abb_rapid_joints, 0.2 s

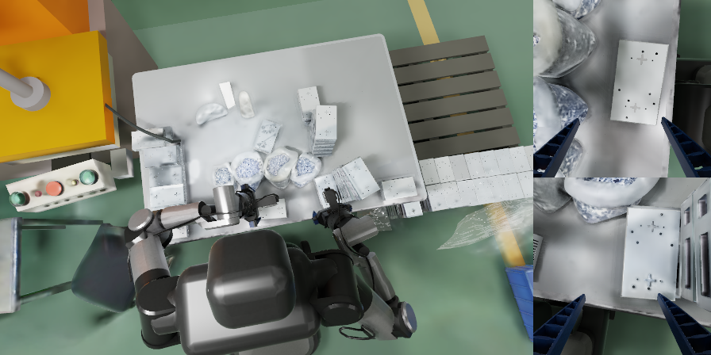R joints 39 -38 -11 -147 143 -74 94, 180 -314 61, 35 7 -94, 19 -98 0, 91. L joints -52 29 -60 -121 -129 -87 -92, 242 -39 86, 6 -31 -95, -100 -6 -4, 101. Camera 160 -79 1184, 16 -2 -99, -17 -99 -1
T_ROB_R: MoveAbsJ [38.7,-38.2,-11.5,-146.6,142.9,-74.3,94.4], vmax, fine, tool0;
T_ROB_R: g_MoveTo 91.2;
T_ROB_L: MoveAbsJ [-52.1,29.0,-60.0,-121.2,-128.7,-87.5,-92.1], vmax, fine, tool0;
T_ROB_L: g_MoveTo 101.0;

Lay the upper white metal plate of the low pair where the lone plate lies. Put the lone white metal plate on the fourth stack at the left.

T_ROB_R: MoveAbsJ [39.4,-38.4,-12.2,-145.1,142.6,-73.9,95.1], vmax, fine, tool0;
T_ROB_R: g_MoveTo 90.1;
T_ROB_L: MoveAbsJ [-56.5,26.7,-64.2,-117.7,-126.4,-85.6,-92.6], vmax, fine, tool0;
